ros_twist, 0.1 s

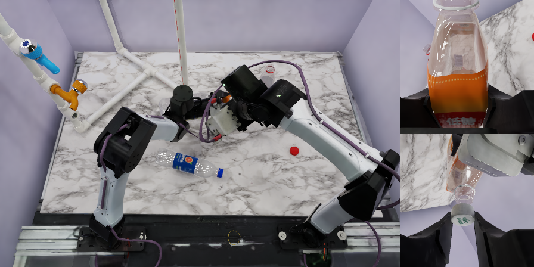R 323 -109 273, 57 8 -82, 64 59 50, 29. L 395 -87 163, 16 -99 4, -81 -15 -57, 41. Camera -168 40 957, 49 -1 -87, -1 -100 0

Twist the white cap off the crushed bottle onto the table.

right_twist: {linear: {x: -0.089, y: -0.001, z: -0.041}, angular: {x: 0.00, y: 0.29, z: 0.12}}
right_gripper: {position: 0.000}
left_twist: {linear: {x: -0.066, y: -0.065, z: -0.026}, angular: {x: -0.03, y: 0.77, z: -0.28}}
left_gripper: {position: 0.000}
